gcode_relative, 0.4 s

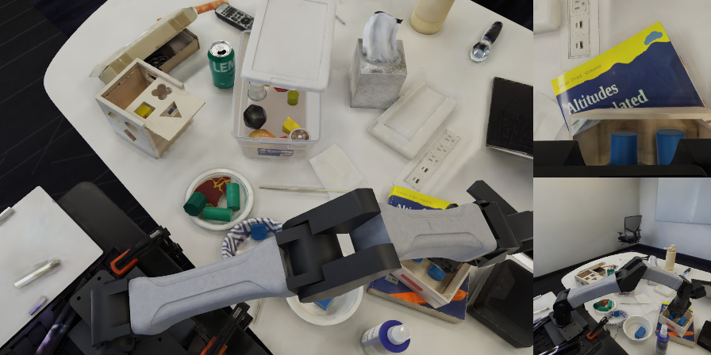R 453 -291 82, 40 17 -90, -6 -98 -21, 26. Camera 77 -204 836, 35 29 -89, 65 -76 1

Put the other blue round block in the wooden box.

G91 G1 X0.3 Y0.2 Z0.3 A0.2 B0.0 C0.0 S12.0
